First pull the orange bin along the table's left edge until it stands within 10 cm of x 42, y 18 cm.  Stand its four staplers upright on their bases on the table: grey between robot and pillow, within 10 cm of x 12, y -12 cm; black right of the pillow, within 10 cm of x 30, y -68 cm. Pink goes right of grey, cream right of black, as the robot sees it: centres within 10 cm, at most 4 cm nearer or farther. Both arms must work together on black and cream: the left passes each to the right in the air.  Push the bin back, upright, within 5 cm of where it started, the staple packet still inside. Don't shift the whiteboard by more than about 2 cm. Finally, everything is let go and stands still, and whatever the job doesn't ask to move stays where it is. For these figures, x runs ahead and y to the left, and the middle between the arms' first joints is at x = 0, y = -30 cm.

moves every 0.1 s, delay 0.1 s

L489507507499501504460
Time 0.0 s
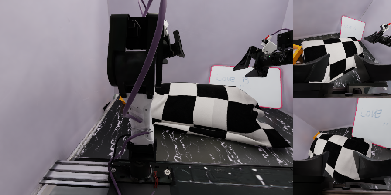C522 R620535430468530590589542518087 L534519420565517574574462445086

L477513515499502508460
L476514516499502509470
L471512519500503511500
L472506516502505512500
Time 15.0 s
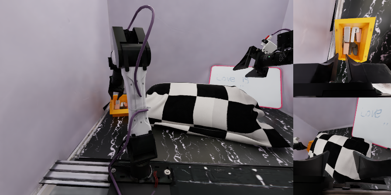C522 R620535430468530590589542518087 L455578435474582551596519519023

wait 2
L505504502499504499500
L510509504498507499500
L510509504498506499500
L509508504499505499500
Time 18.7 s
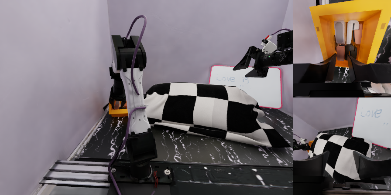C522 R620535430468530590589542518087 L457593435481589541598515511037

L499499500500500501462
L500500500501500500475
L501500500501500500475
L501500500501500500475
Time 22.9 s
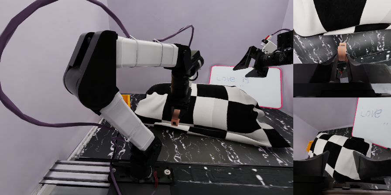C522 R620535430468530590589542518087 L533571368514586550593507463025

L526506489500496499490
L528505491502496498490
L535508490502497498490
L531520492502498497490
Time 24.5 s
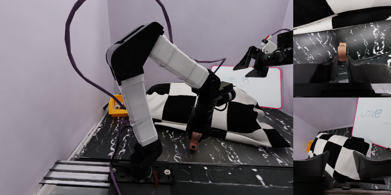C522 R620535430468530590589542518087 L549592361508589545592511462025

L493512502500498507490
L494508502501498505490
L495504502502498503490
L495503502502498503490
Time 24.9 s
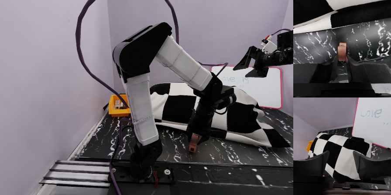C522 R620535430468530590589542518087 L549594361505590544591514462025

L495503502502499503490
L495503502502499503490
L495503502502498503490
L495503502502498503490
L495503502501498503490
L494503502501498502490
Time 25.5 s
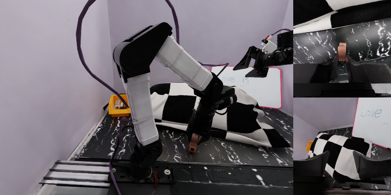C522 R620535430468530590589542518087 L549594361504589544591514462025

L494503502
L494503502
L494503501
L495503501
L495503500500500502514
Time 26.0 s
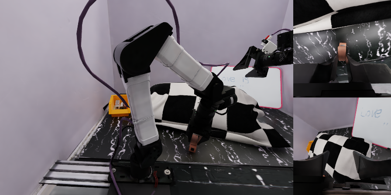C522 R620535430468530590589542518087 L549594362504589545592514463025

L495503500500500502512
L495503500500500502511
L497501499
L501498499
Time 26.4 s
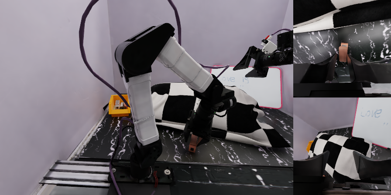C522 R620535430468530590589542518087 L547595362501589546591518463036

L502497499
L502497499
L502487499501501493500
L503476499504501488500
L502465499504501486500
L502459499504501487500
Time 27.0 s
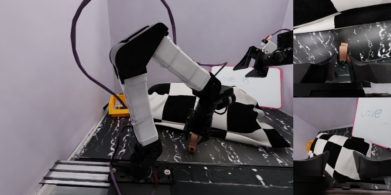C522 R620535430468530590589542518087 L548590362510586549593510464036

L498459498501501494500
L498457498
L487460504499499501500
L473468509499498502500
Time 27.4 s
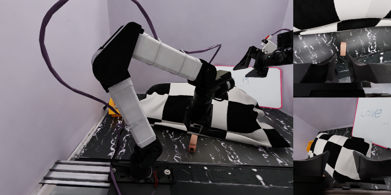C522 R620535430468530590589542518087 L548578363515584552594505465036

L461478510498497504500
L457484510498498504500
L458488510498499504500
L458491511498500504500
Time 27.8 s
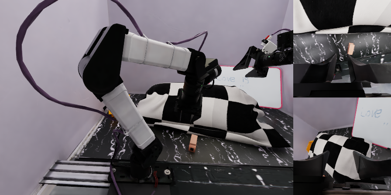C522 R620535430468530590589542518087 L536572369509584554596507474036

L468495507497502503500
L468499506497503504500
L468501506496504504500
L461501509496502504500
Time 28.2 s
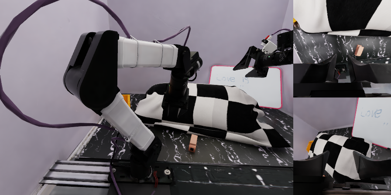C522 R620535430468530590589542518087 L524570374504584554598509480036

L471500506497503503500
L473499507497504502500
L473500509497505502500
L466499514498503502500
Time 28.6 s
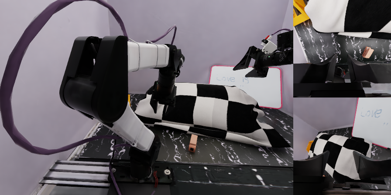C522 R620535430468530590589542518087 L513569377499585553598511485036

L474498512499504501500
L479497516501506501500
L480495522502506500500
L474494529503503500500
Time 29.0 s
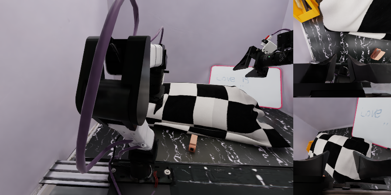C522 R620535430468530590589542518087 L502569380494586551598514489036

L479493528503503499500
L482489533506504499488
L482485539508505500488
L475483545509502500491
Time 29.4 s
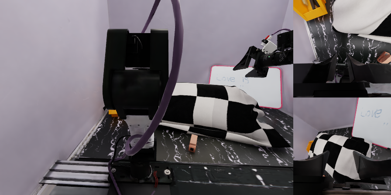C522 R620535430468530590589542518087 L493571385490588547599515493025

L480484540509503500500
L481486542509503500500
L482486545509503501500
L477485551509501501500
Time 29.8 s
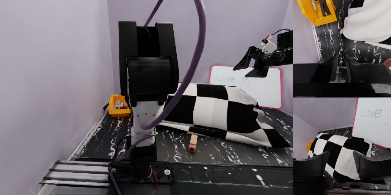C522 R620535430468530590589542518087 L485571393487587547599517497024

L481486545509501501500
L482487546510500501500
L482486548510500502500
L478486555510499502500
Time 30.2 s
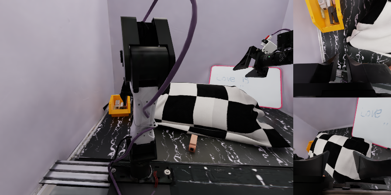C522 R620535430468530590589542518087 L478571402484586548598518501024

L481487548509499502500
L481488547509499502500
L481487548509499503500
L477487555509497503500
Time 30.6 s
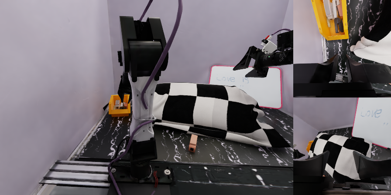C522 R620535430468530590589542518087 L473571413481585549598519504024

L480488548509498503500
L480489546509497503500
L480488546509497503500
L476487554509496503500
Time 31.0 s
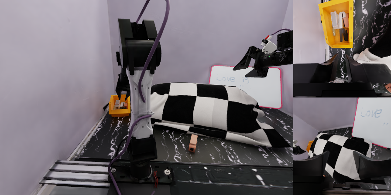C522 R620535430468530590589542518087 L468572424477584550597522507024

L480488547509496503500
L480492545508496502500
L481493543507496502500
L479492547507495502500
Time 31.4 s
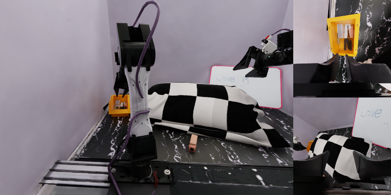C522 R620535430468530590589542518087 L462572435473582551596524511024

L480494544507495502500
L486500534505496501500
L490501527503498500500
L492501523503499499500
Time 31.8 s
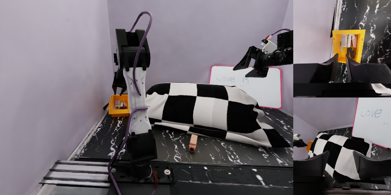C522 R620535430468530590589542518087 L457575444470581550595526515024

L494501521503499499500
L495501516
L496501514502499499500
L497500514
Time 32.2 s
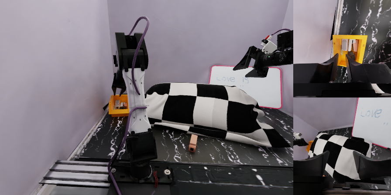C522 R620535430468530590589542518087 L456577448470582549595526515024

L496500515502499499500
L497500514
L498499512
L499497509
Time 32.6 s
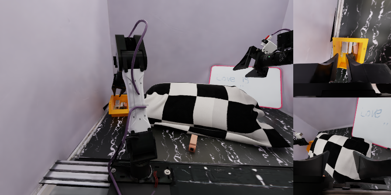C522 R620535430468530590589542518087 L455579450470582548595526515024

L499495508
L499494508
L499494508
L499494508
L500495507
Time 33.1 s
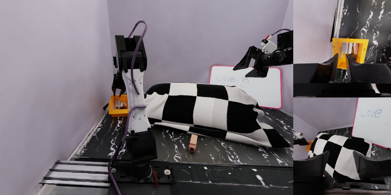C522 R620535430468530590589542518087 L455578451469582549595526516024

L500498504
L501500502
L501501501
L502501501
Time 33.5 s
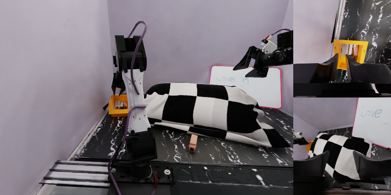C522 R620535430468530590589542518087 L454578451469581550595526517024

hold
hold
hold
hold
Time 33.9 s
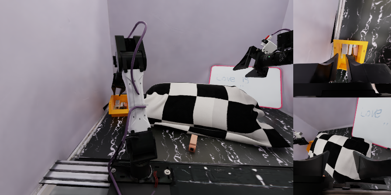C522 R620535430468530590589542518087 L455578452470581550595525517024

L500503500499503500500
L499508500498506500500
L498514500496506500500
L498520499495505500500
L498523499494504500500
L499522499495503500500
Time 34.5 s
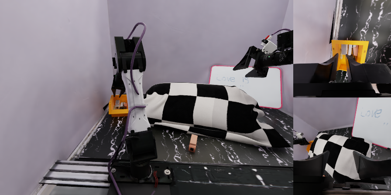C522 R620535430468530590589542518087 L455582451473584548596524513024

L499516500496503500513
L499512500497502500513
L498510500498502500510
L498509500498502501500
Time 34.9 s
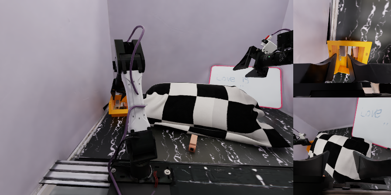C522 R620535430468530590589542518087 L455587451474586545597523512037

L498510500498502501500
L498510500498502501500
L498512500497502501500
L498509501498502501500
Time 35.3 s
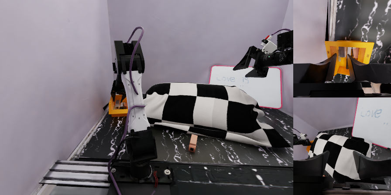C522 R620535430468530590589542518087 L455589451475587543597523512037

L498509501498502501500
L497507501
L497507502498502501500
L497505502
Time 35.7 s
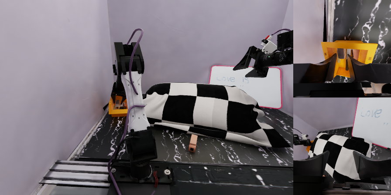C522 R620535430468530590589542518087 L455592451475588541597522511037

L497504502
L498502499
L498500499
L498500499
